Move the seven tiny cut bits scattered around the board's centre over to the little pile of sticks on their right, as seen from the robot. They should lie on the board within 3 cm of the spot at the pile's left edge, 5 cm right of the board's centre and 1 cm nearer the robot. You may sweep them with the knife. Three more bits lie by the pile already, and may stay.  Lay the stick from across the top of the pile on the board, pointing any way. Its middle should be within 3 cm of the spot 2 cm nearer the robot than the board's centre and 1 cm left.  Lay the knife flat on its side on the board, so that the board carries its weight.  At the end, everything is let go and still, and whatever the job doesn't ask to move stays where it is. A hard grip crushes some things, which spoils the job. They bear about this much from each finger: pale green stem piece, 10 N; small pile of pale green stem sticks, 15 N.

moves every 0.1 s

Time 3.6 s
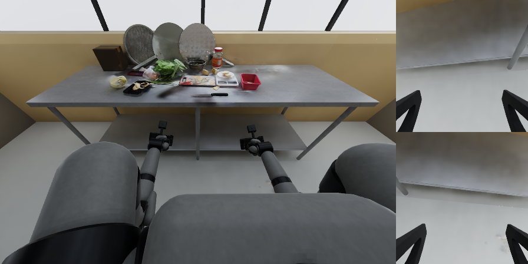C546 R582658383510567573598482503089e576603267 L443653385485564576598522501089e455602268

R498486492500492501500 L515486500498503499500 B500500503
R496475484499484503500 L531473501497505499500
R498468479499481503500 L542462504498507498500
R499474475498481503500 L541464503497507497500
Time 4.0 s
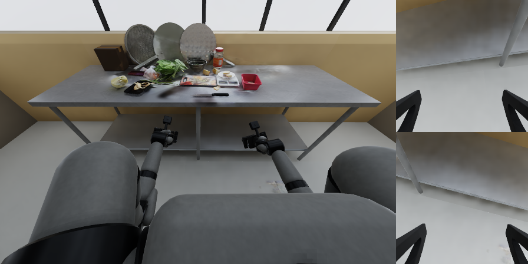C546 R580646379493566575596485522089e586601260 L453644385491567573598520494089e455602269

R499474474498481503500 L539465501496507498500
R498473475498481503500 L540464502497507498500
R497472476498481503500 L541463503497507497500
R497472476498480503500 L541464503497507497500
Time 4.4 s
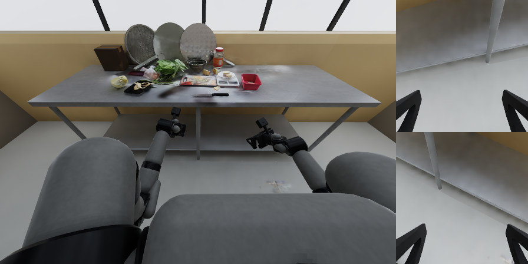C546 R580633371471566569588490547089e599595253 L467631385499572569597517485089e456599274

R496471477498480504500 L542463503497507497500
R495470477498480503500 L543462502497507497500
R494471477498480503500 L542462502497507497500
R494471476498480504500 L542461503497507497500
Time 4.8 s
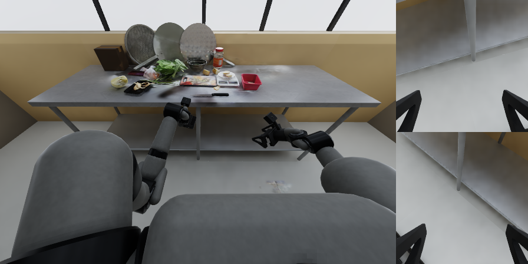C546 R579620364451565558573494568089e608587248 L482617386507576565596512475089e460595282

R494471476498481504500 L542461503497507497500
R494471476499480503500 L542461502497507497500
R493471476499480503500 L542463502497507497500
R494471476498480504500 L542465501496507497500
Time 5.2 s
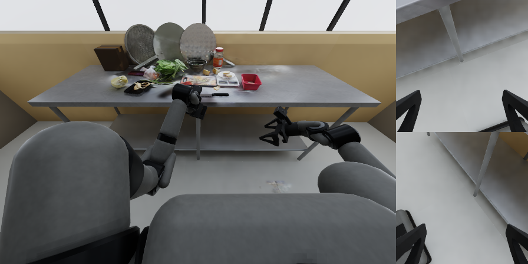C546 R578606355434562543553497585089e613580245 L498603386516579559594506466089e465588292

R494470477498480504500 L543464501496507497500
R495469478498480504500 L538462502497506499500
R498469478498481504500 L538462502498506499500
R497465478499481504500 L541460500497507498500
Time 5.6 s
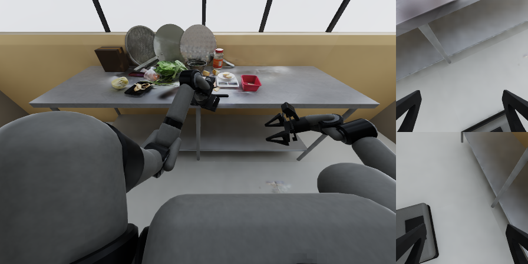C546 R575599347422559522527500596089e615578245 L513595387523581554591502458089e469580300

R499474487499489502500 L527472499497504499500
R500487495499496500500e505480500 L511482500
R501496498 L502495499
R500501497 L500503499
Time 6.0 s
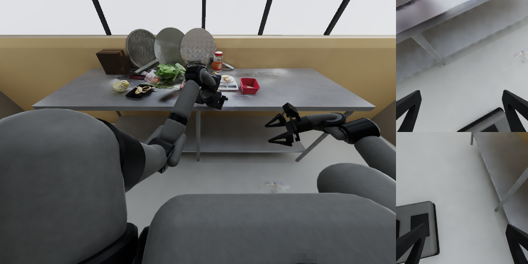C546 R575598345421559517521499598089e616576246 L518593388526581552590500455089e472577302

R500502497 L500503499
R499502498 L500503499
hold
hold
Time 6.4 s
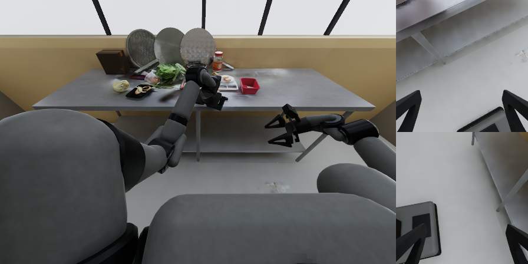C546 R575599345421558517521501598089e616576246 L518594387526581552590500455089e472577302

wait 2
B504503499
B509506498
B513508497
B515510497
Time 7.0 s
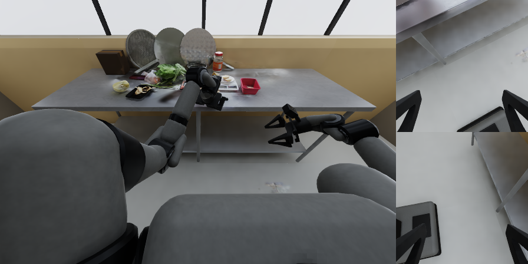C546 R575599345421558517521501598089e616576246 L518594387526582552589500455089e472577301

B516511496
B516511496
B516511496
B516511496
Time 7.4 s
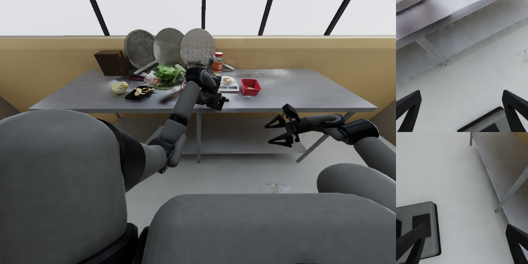C546 R575599345421558517521501598089e616576246 L518594387526582552589500455089e472577301

B516511496
B516511496
B516511496
B516511496
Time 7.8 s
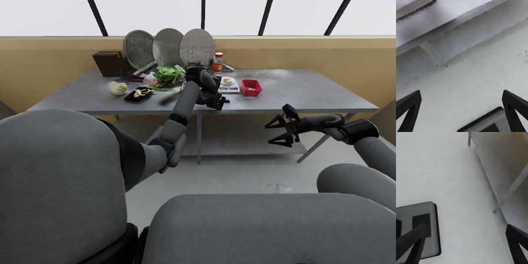C546 R575599345421558517521501598089e616576246 L518594387526582552589500455089e472577301

B517511496
B517511496
B517511496
B516511496
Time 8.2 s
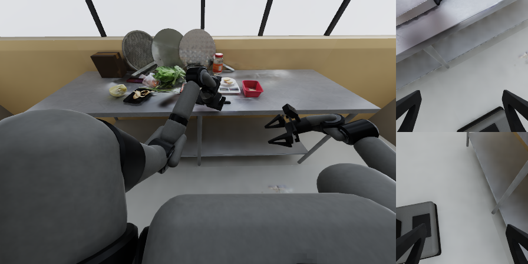C546 R575599345421558517521501598089e616576246 L518594387526582552589500455089e472577301

B516511496
B516511496
B516511496
B516511496
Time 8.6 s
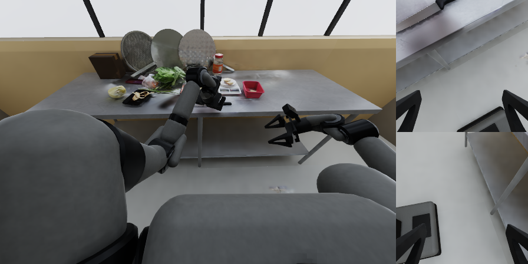C546 R575599345421558517521501598089e616576246 L518594387526582552589500455089e472577301

B516511496
B516511496
B516511496
B516511496
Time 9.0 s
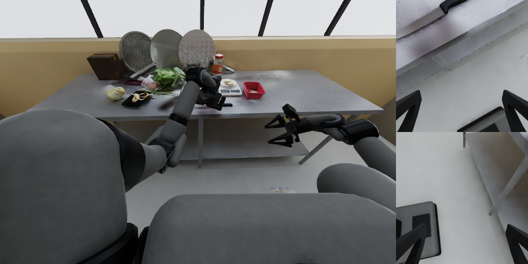C546 R575599345421558517521501598089e616576246 L518594387526582552589500455089e472577301

B516511496
B516511496
B516511496
B516511496
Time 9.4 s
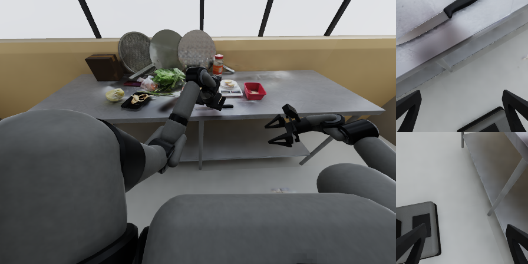C546 R575599345421558517521501598089e616576246 L518594387526582552589500455089e472577301

B516512496
B517512496
B517512496
B517511496
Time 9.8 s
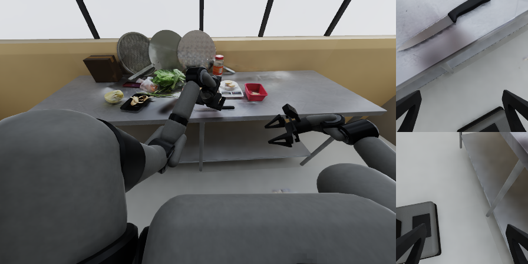C546 R575599345421558517521501598089e616576246 L518594387526582552589500455089e472577301

B516511496
B516511496
B516511496
B516511496
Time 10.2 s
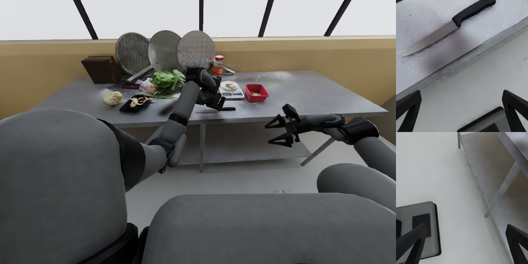C546 R575599345421558517521501598089e616576246 L518594387526582552589500455089e472577301

B516511496
B516511496
B516511496
B516511496
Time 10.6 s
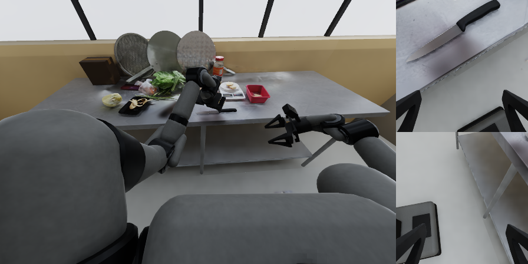C546 R575599345421558517521501598089e616576246 L518594387526582552589500455089e472577301

B516511496
B516511496
B516511496
B516511496
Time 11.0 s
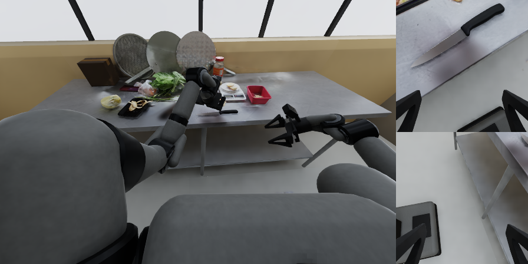C546 R575599345421558517521501598089e616576246 L518594387526582552589500455089e472577301

B516511496
B516511497
B516511497
B516511496
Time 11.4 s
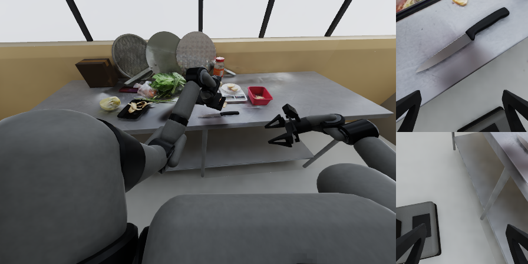C546 R575599345421558517521501598089e616576246 L518594387526582552589500455089e472577301

B516511496
B516511496
B516511496
B517511496
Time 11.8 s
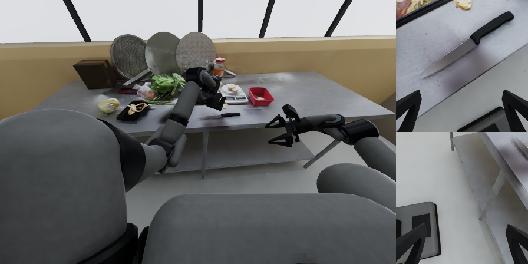C546 R575599345421558517521501598089e616576246 L518594387526582552589500455089e472577301

B517511496
B517512496
B516512496
B516512496
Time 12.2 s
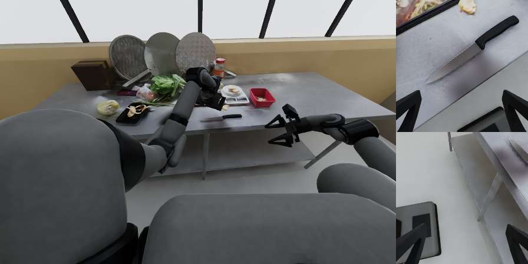C546 R575599345421558517521501598089e616576246 L518594387526582552589500455089e472577301

B516511496
B516511496
B516511496
B516511496
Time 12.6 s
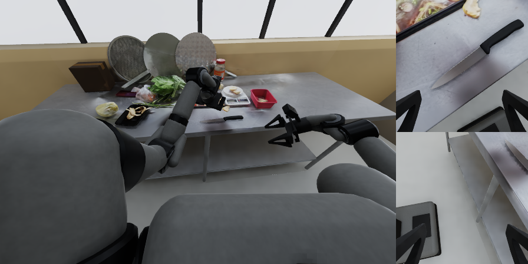C546 R575599345421558517521501598089e616576246 L518594387526582552589500455089e472577301

B516511496
B516511496
B516511496
B516511496
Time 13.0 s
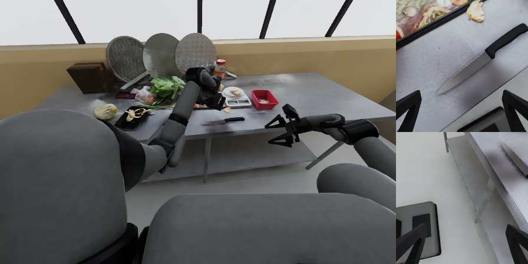C546 R575599345421558517521501598089e616576246 L518594387526582552589500455089e472577301

B516511496
B516511496
B516511496
B516511496
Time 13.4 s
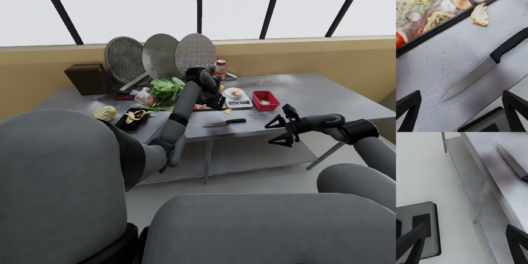C546 R575599345421558517521501598089e616576246 L518594387526582552589500455089e472577301

B516511496
B516511496
B516511496
B516511496
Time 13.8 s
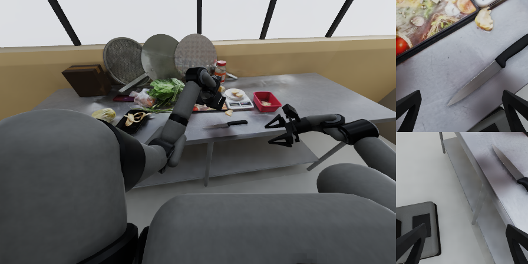C546 R575599345421558517521501598089e616576246 L518594387526582552589500455089e472577301

B516511496
B516512496
B516512496
B516512496
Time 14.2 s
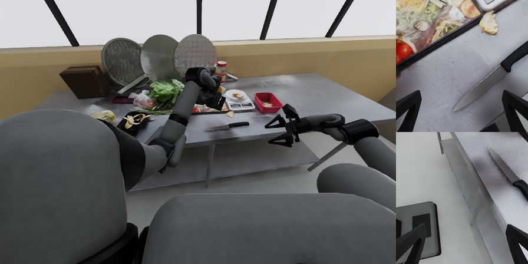C546 R575599345421558517521501598089e616576246 L518594387526582552589500455089e472577301

B516511496
B516511496
B516511496
B516511496
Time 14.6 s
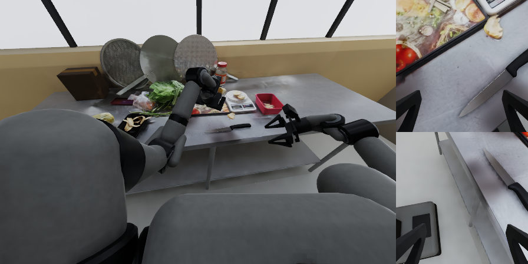C546 R575599345421558517521501598089e616576246 L518594387526582552589500455089e472577301

B516511496
B516511496
B516511496
B516511496
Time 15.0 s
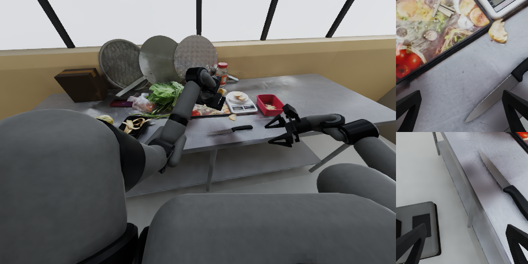C546 R575599345421558517521501598089e616576246 L518594387526582552589500455089e472577301

B516511496
B516511496
B516511496
B516511496
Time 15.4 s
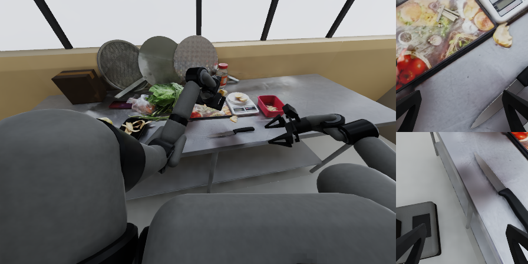C546 R575599345421558517521501598089e616576246 L518594387526582552589500455089e472577301

B516511496
B516512496
B516512496
B516512496
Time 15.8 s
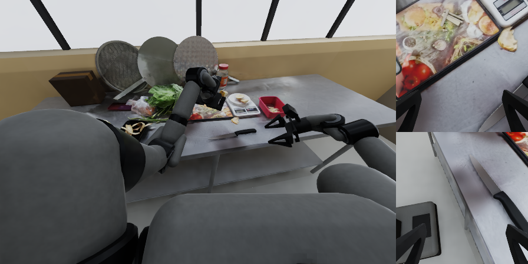C546 R575599345421558517521501598089e616576246 L518594387526582552589500455089e472577301

B517511496
B517511496
B516511496
B516511496
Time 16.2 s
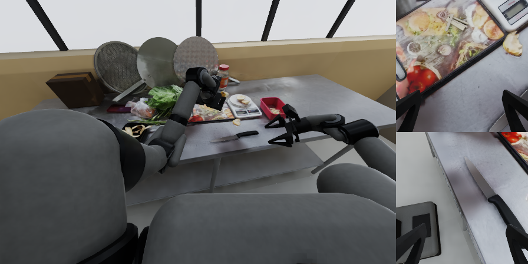C546 R575599345421558517521501598089e616576246 L518594387526582552589500455089e472577301

B516511496
B516511496
B516511496
B516511496
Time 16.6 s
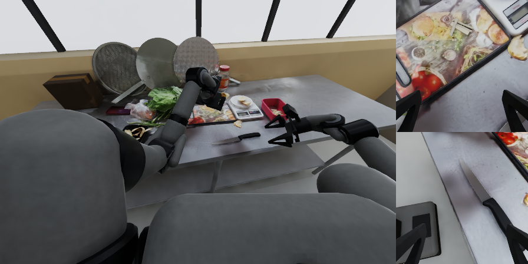C546 R575599345421558517521501598089e616576246 L518594387526582552589500455089e472577301

B516511496
B516511496
B516511496
B516512497
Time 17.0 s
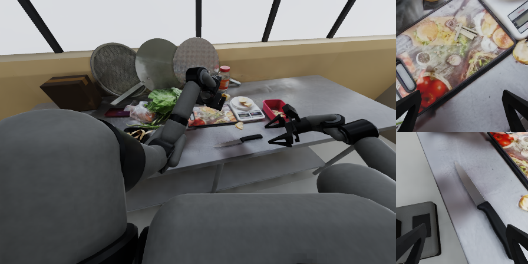C546 R575599345421558517521501598089e616576246 L518594387526582552589500455089e472577301

B516512497
B516512496
B516511496
B516511496
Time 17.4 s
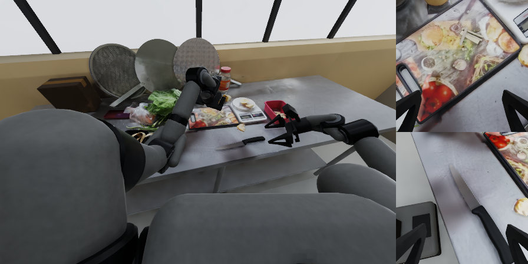C546 R575599345421558517521501598089e616576246 L518594387526582552589500455089e472577301

B516511496
B516511496
B516511496
B516511496
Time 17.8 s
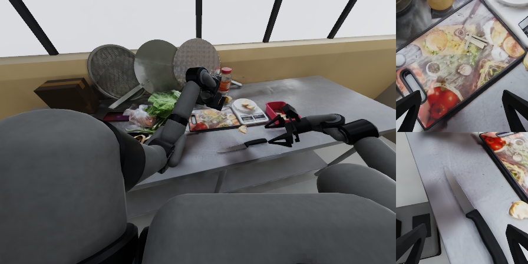C546 R575599345421558517521501598089e616576246 L518594387526582552589500455089e472577301

B516511496
B516511496
B516511496
B516511496
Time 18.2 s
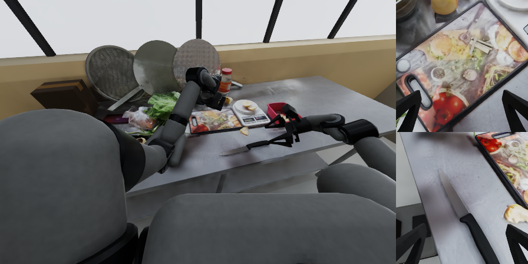C546 R575599345421558517521501598089e616576246 L518594387526582552589500455089e472577301

B516511496
B516512496
B516512496
B516512496
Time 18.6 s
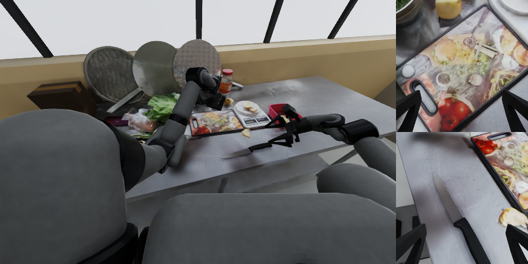C546 R575599345421558517521501598089e616576246 L518594387526582552589500455089e472577301

B512509497
B508506498
hold
hold
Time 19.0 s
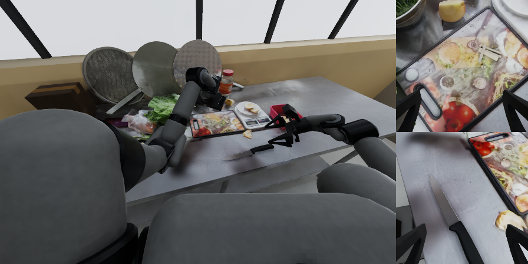C546 R575599345421558517521501598089e616576246 L518594387526582552589500455089e472577301

hold
hold
hold
R499506499500494499460 L510509506501505499460
R499513499500487498460 L519519511502510498460
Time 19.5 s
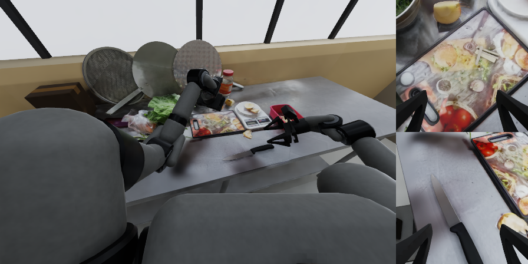C546 R574602344419558512515501599065e617575247 L521597388530581551587499451066e471575302

R501511500500488498472 L514518509502508499460
R503507503502488497492e510476519 L510515513503507500465
R501510502502485497500e509473524 L518518515503510499481
R502509502500489497500 L516516510502509499494e501488505
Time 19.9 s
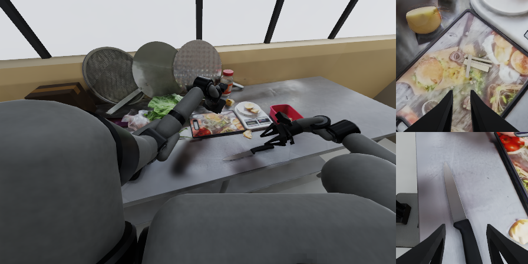C546 R573608344420560496496502600045e619568255 L528606392537579548580499440019e467569304

R503504504502489497500 L513514512503508499500e505491504
R501507503502486497500 L520517513503509498500
R500509502501488498500e497490522 L519518508501508499500
R499507504501489498500e497490522 L517512506502507499500
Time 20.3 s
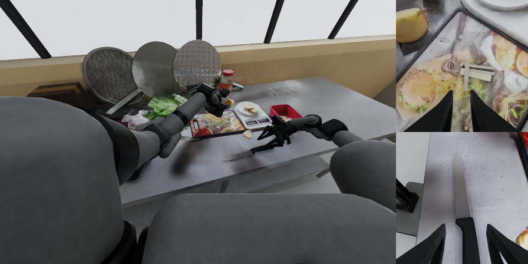C546 R573613343423561483479502598045e618567262 L533614397543578546574499433019e469566306

R502504505502489497500 L513510507502506499500
R503504506503490498500 L512511505501505499500
R497508502501494500500e496496513 L508509502
R498511501e500490509 L506505500
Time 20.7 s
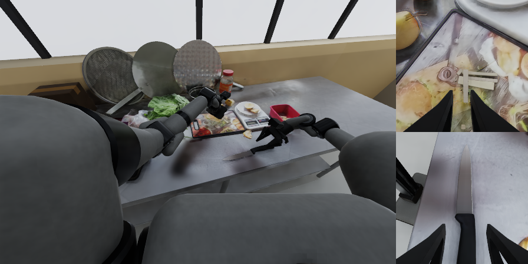C546 R572617343426563474468501595045e616566268 L535618399546577545571500429019e472565307

R501507503 L505504500
R504501507503502499500 L504505499
R501504504e500491505 L504505499
R501507502e500490507 L504505499
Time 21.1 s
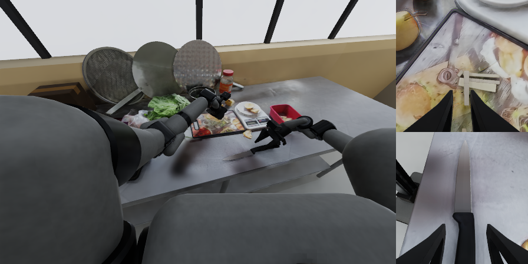C546 R572620344426563475469500595045e616564270 L535620399546576546571500429019e473565307

R502506502 L504505499
R503500505 L504503498
R501498504 L504501498
R501499503e500494504 L504499499
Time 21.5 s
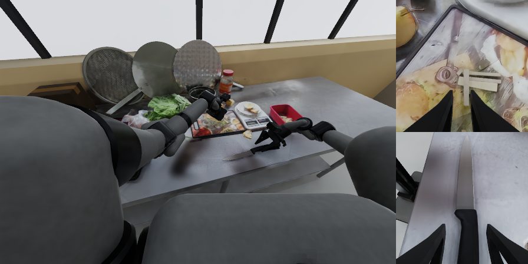C546 R573621344427563476469500595045e616563270 L535621399546577545571500429019e473566306

R501499503e500494504 L504499499
R501498503 L504499500
R501498503 L503499499
R501498502
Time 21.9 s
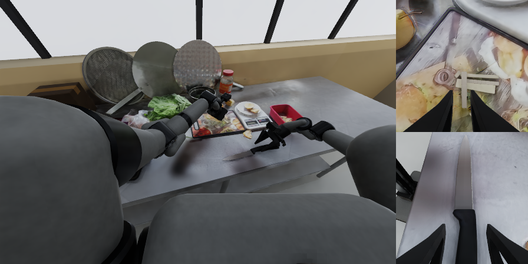C546 R573621344427564476469500595045e615562271 L536621399546576545570500429019e473566306

hold
hold
hold
hold
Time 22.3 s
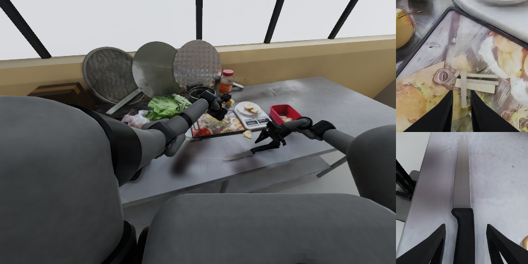C546 R573621345427564477469499595045e615562271 L536621399546576545570500429019e473566306

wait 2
R499505499 L501503500
R500509499 L501506500
R500510499 L501507500500499500500
R498506499e498495506 L501505500
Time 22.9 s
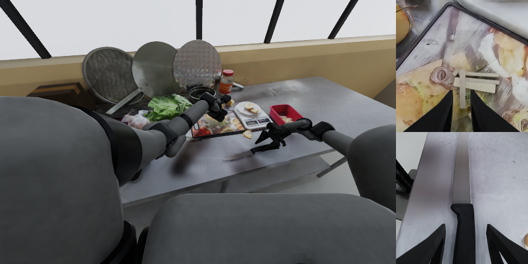C546 R574623345427564477470500595045e615563272 L537623398546576545570499429019e474566306

R499506499e498493507 L501503501
R501505501 L501503502
R502502504 L500505501
R499505501 L501505500
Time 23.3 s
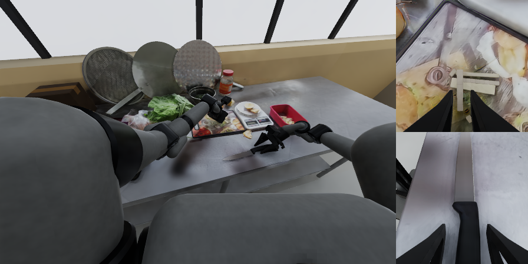C546 R574626344427564476469500595045e614562273 L537625398546576545570499429019e475567306

R500505500 L500503501
R500502501e499495505
Re499493505
R500498501
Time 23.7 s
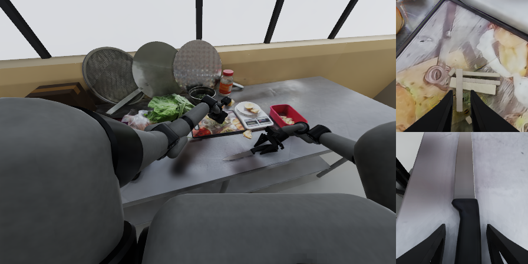C546 R574627344427564477469500595045e614561274 L537626398546576545570499429019e475567306

hold
hold
hold
R500499500500500500460 L500499501501499500489
